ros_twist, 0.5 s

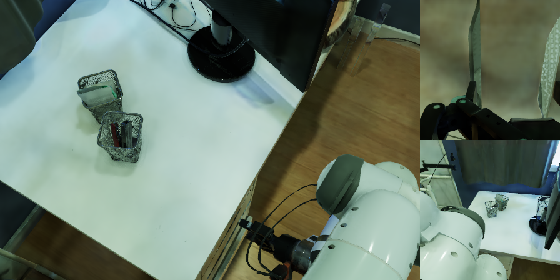R 380 23 -199, 45 84 -32, 13 29 95, 88. Camera 38 96 1051, 44 3 -90, 7 -100 0

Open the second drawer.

twist: {linear: {x: 0.002, y: 0.001, z: 0.000}, angular: {x: 0.00, y: -0.01, z: 0.00}}
gripper: {position: 0.088}
